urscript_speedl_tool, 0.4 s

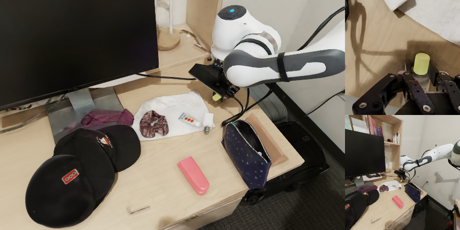R 173 669 602, 7 99 7, -69 0 72, 34. Camera 686, 0 79 61, 100 0 0

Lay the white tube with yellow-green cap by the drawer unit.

speedl(in_tool([0.000, 0.007, -0.004, -0.02, -0.01, 0.00]), a=5)
rq_move(106)
